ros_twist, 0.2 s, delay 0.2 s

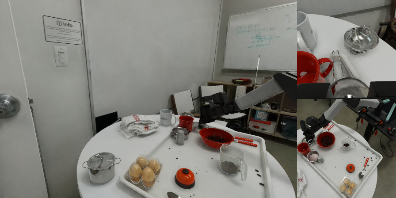R 630 -253 52, 81 -32 -49, -36 -93 1, 13. Camera 347 613 424, 61 -75 -25, -77 -64 1

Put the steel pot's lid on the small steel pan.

twist: {linear: {x: 0.000, y: -0.007, z: 0.002}, angular: {x: 0.00, y: 0.00, z: 0.00}}
gripper: {position: 0.000}
